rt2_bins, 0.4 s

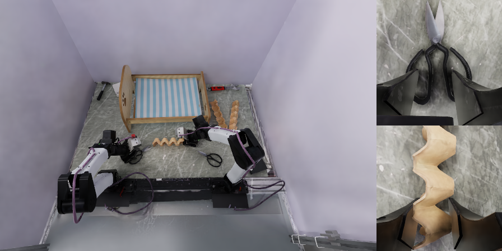R 256 -64 23, 5 68 -73, 98 10 16, 42. L 175 230 18, 31 -62 -72, -89 -45 0, 52. Camera -193 -20 974, 51 -5 -86, 0 -100 6

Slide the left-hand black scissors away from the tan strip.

0 128 128 129 128 128 128 138 128 128 128 128 128 128 99
